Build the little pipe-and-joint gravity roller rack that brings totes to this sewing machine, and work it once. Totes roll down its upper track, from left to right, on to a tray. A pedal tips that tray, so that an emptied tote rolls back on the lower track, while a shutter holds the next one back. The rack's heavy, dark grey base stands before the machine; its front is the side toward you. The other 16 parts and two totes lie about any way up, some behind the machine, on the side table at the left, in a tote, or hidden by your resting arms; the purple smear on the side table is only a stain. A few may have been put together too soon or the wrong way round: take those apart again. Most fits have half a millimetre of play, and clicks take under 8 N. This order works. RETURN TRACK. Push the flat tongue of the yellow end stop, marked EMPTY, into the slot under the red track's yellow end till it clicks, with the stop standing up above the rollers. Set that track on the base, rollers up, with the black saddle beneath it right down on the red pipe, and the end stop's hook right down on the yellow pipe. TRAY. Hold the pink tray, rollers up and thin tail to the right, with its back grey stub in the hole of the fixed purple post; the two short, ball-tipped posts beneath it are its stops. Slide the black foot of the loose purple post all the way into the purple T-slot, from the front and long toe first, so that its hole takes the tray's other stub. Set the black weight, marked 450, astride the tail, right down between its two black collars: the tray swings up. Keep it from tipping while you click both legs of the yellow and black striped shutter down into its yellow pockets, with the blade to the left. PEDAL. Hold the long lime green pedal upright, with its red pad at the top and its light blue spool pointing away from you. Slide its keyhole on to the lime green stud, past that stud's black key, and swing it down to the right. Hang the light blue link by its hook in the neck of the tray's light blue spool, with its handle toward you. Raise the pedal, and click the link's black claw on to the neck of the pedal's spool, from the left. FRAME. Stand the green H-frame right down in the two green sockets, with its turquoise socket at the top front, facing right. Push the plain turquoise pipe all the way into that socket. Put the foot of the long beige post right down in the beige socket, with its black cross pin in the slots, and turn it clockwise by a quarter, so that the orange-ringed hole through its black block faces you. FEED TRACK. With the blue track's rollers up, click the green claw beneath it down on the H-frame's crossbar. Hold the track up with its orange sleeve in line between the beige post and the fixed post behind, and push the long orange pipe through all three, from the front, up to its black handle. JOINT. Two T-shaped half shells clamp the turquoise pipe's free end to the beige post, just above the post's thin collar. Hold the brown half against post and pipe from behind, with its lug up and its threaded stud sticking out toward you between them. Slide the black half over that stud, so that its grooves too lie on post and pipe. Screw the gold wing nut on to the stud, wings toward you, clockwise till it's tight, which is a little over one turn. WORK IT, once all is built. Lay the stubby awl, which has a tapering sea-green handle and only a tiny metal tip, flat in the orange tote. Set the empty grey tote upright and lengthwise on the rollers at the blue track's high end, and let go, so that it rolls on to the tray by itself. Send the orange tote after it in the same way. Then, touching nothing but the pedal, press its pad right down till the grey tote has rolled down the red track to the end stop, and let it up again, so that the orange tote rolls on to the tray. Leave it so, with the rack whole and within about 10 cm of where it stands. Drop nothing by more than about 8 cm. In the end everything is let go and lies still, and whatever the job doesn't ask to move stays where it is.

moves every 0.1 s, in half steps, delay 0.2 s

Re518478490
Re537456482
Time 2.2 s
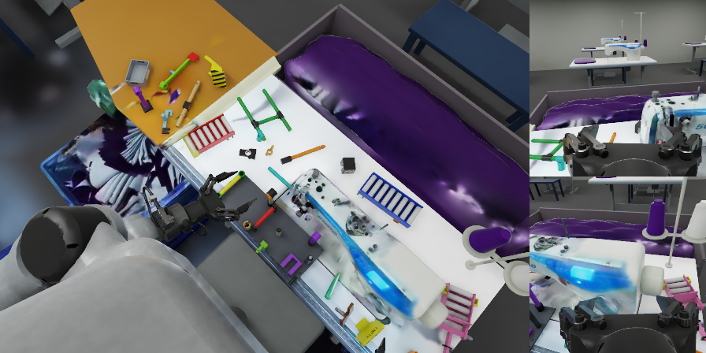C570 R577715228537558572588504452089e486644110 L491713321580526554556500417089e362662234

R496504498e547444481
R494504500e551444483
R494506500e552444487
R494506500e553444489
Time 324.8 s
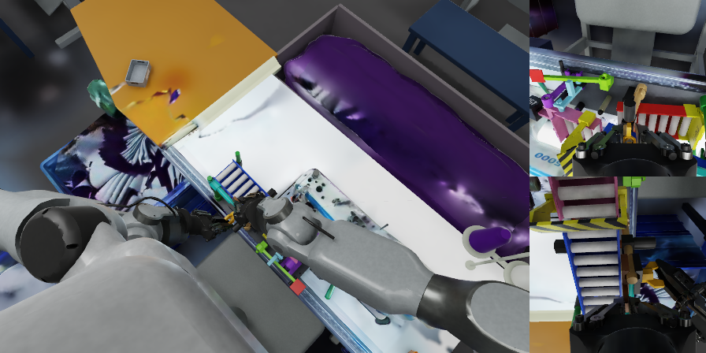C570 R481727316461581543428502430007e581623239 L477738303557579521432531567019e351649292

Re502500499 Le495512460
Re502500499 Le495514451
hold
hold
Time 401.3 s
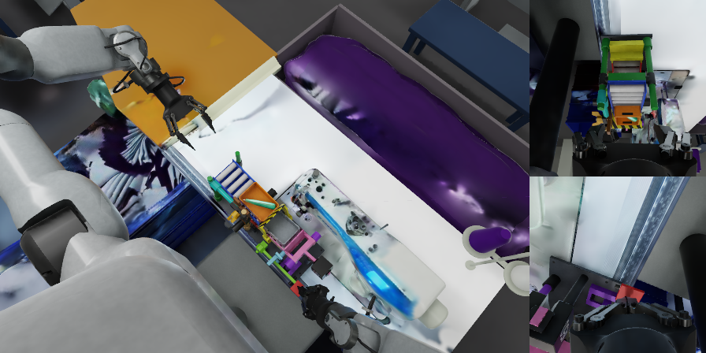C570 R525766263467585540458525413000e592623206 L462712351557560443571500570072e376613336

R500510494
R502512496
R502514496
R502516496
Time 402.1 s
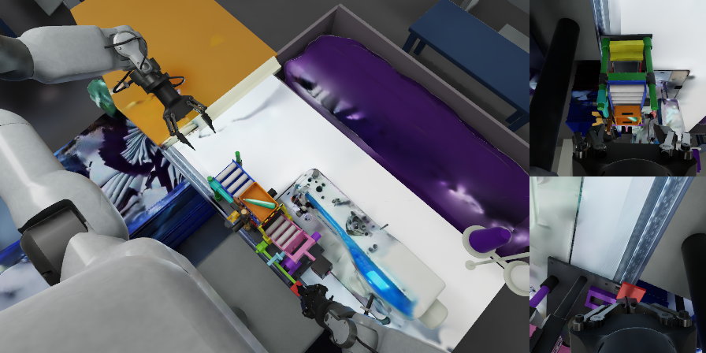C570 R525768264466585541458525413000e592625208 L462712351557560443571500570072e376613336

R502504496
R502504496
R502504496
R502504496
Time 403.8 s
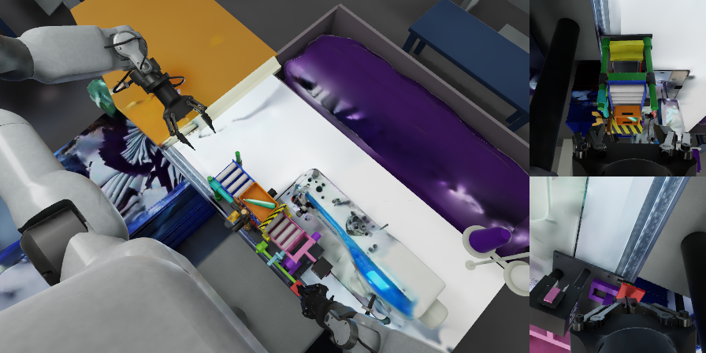C570 R524763263467585541458525413000e592620206 L462712351557560443571500570072e376613336

R499482496
R499482496
R499480496
R496470501
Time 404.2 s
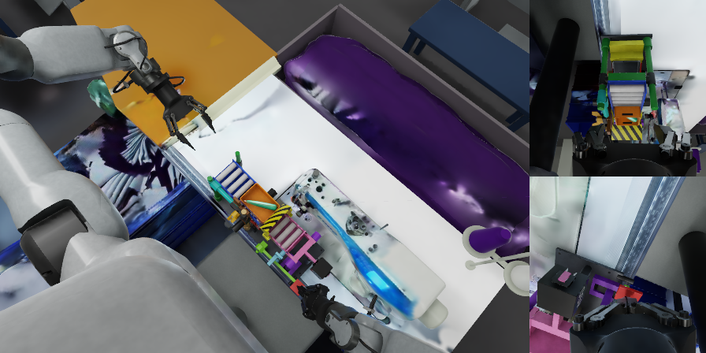C570 R524759263467585540458525413000e592616205 L462712351557560443571500570072e376613336

R489458509
R485450516
R483446517
R489466512
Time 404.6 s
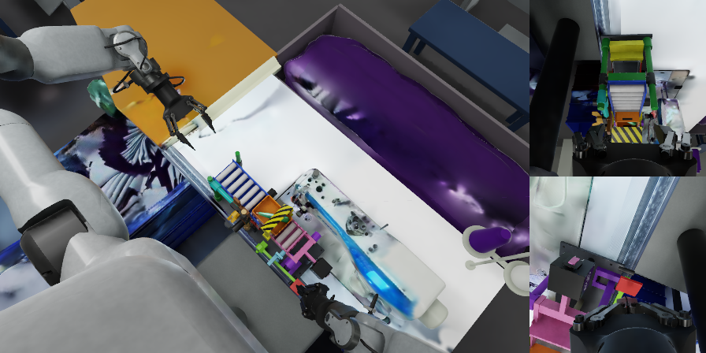C570 R522752264467586540458524413000e591612204 L462712351557560443571500570072e376613336

R497486505
hold
hold
R491478471498500501540
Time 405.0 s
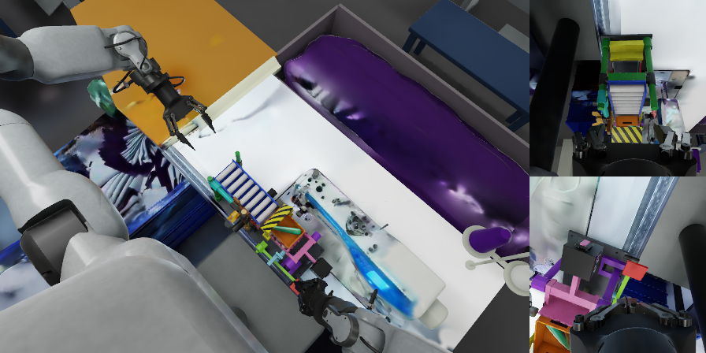C570 R521748266467585540458525413000e591608202 L462712351557560443571500570072e376613336

R482458445498500501540
R478448434498500501540
R479446436500502500540
R489466462500502500540
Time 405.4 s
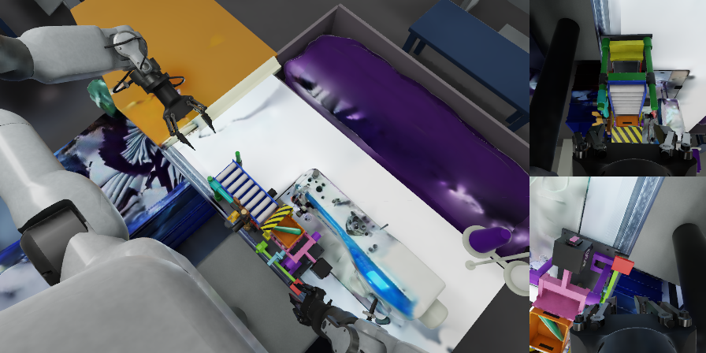C570 R517740255466586539458524412046e590603195 L462712351557560443571500570072e376613336

R495486488500502500531
R503498500500500500516
R500500500500500500506
hold
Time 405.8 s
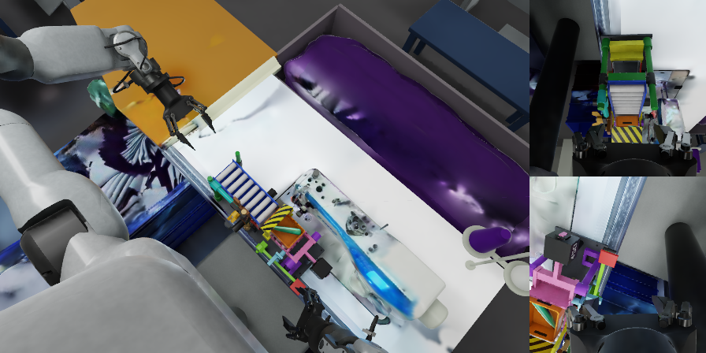C570 R516737252466586539458524412082e589599190 L462712351557560443571500570072e376613336

hold
hold
hold
hold
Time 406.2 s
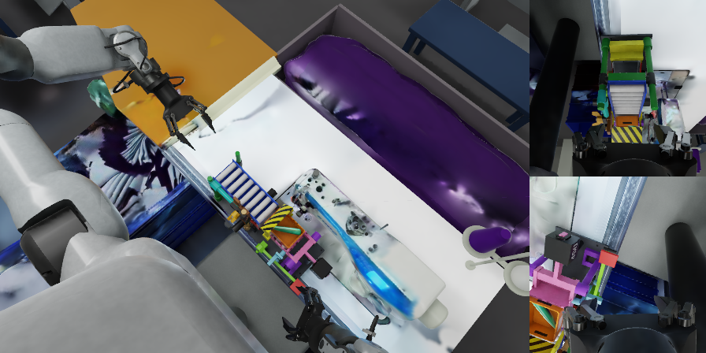C570 R517737252467586539458524412084e589599190 L462712351557560443571500570072e376613336

hold
hold
hold
hold
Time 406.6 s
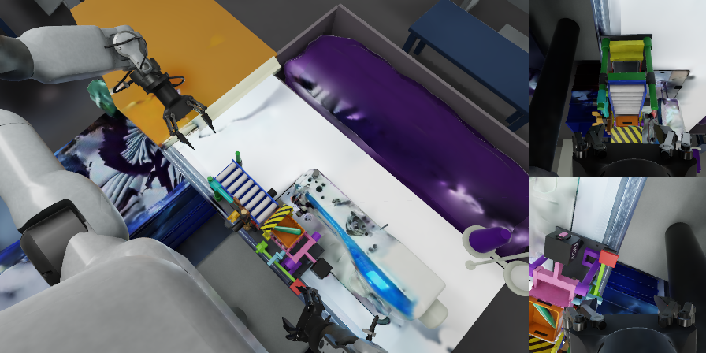C570 R517737252467586539458524412084e589599190 L462712351557560443571500570072e376613336

hold
hold
hold
hold
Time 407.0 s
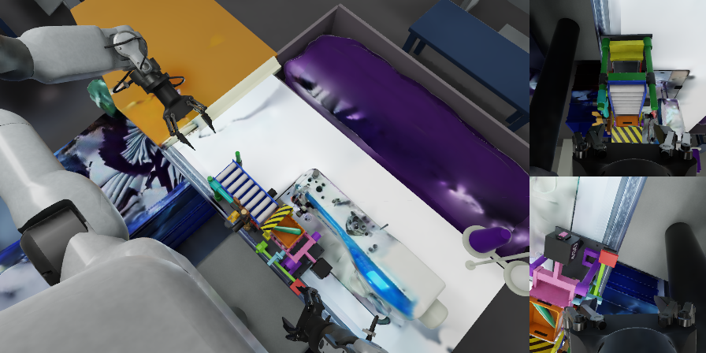C570 R517737252467586539458524412084e589599190 L462712351557560443571500570072e376613336

hold
hold
hold
hold
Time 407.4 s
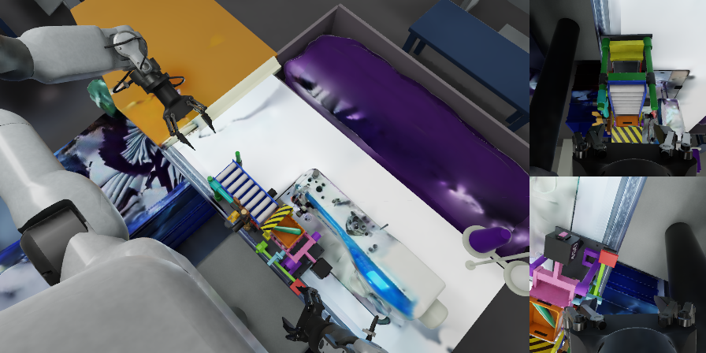C570 R517737252467586539458524412084e589599190 L462712351557560443571500570072e376613336

done
